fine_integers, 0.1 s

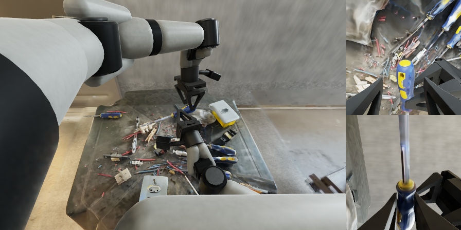R 470 36 144, 94 32 10, -9 -5 100, 20. L 500 3 162, -25 -3 -97, -89 -40 24, 50. Base. Camera 63 61 563, 69 0 -72, -1 -100 -1
46983,3553,14360,9878,13572,15132,1967,50030,311,16169,24859,-16217,-2906,4952,0,0,0

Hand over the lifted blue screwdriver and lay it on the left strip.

46980,3553,14355,9885,13580,15135,0,49739,230,15225,24827,-16223,-2932,5018,0,0,0
